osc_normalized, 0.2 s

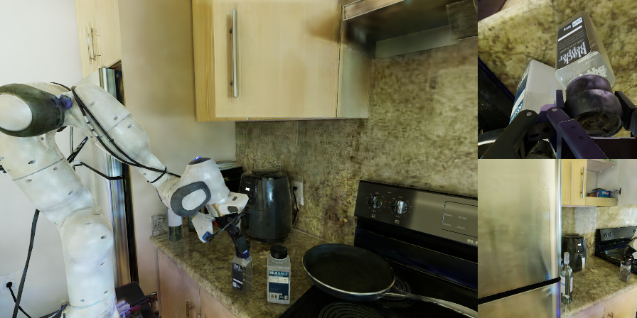R 415 -166 149, 38 -10 -92, 32 95 2, 54. Camera -46 -736 565, 61 78 -14, 79 -62 -1

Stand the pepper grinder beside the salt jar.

[0.001, 0.001, -0.012, 0.000, 0.000, 0.000, 0.69]
